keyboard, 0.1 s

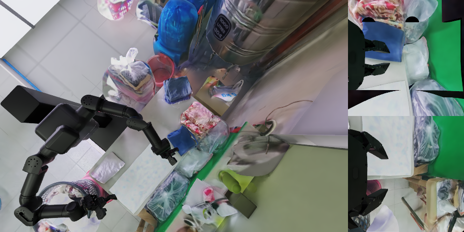R -499 1293 -588, 33 86 -39, -67 -8 -74, 107. L 24 1367 -174, 46 89 -1, -66 33 -68, 39. Camera 1438, 1 99 11, 100 -1 0

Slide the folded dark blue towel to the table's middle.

L> f10
